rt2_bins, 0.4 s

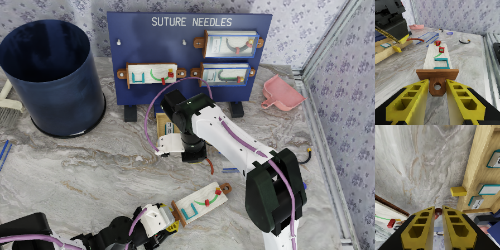R 362 -117 67, 5 -18 -98, 100 3 5, 11. L 185 -49 52, 43 -83 -35, -88 -47 2, 28. Camera -1 2 841, 51 -11 -85, -4 -99 11

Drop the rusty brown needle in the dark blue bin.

0 134 128 129 128 128 130 255 126 127 128 128 130 126 216
